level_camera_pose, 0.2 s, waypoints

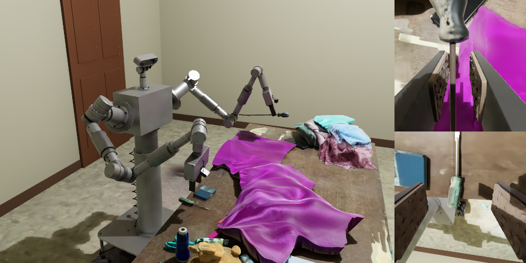R -8 719 1312, -5 98 21, -42 17 -89, 54. L 485 648 2107, 36 93 -8, -20 0 -98, 18. Base. Camera 846, 0 34 94, 100 0 0
R498680578495598521458517411054 L621662777536593492480500402018 B500500500

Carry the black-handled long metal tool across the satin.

R498680578495598521458518411054 L620663757534593488469499405000 B500500503
